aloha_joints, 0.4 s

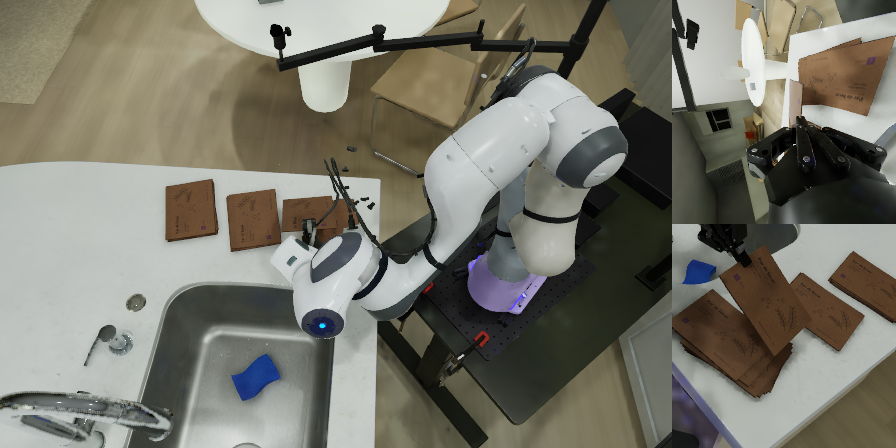R joints -33 1 21 -128 -56 97 42, 390 -294 140, -41 -75 -51, 26 45 -86, 2. Camera 681 196 1039, -33 -44 -84, -81 59 1
[-0.569, 0.009, 0.370, -2.235, -0.982, 1.695, 0.741, 0.02]

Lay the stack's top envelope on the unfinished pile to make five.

[-0.601, 0.150, 0.324, -2.080, -1.100, 1.734, 0.684, 0.00]
